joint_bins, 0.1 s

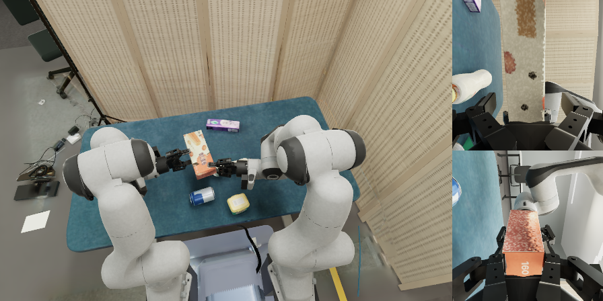R joints -5 16 12 -149 103 97 59, 402 40 187, 14 99 -1, 0 0 100, 39. L joints 6 23 12 -138 -89 83 27, 469 132 187, 24 -97 3, -2 2 100, 85. Camera -168 11 1176, 55 -3 -83, -9 -100 -2

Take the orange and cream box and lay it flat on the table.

128 128 128 128 128 128 128 0 128 128 128 127 127 129 128 135
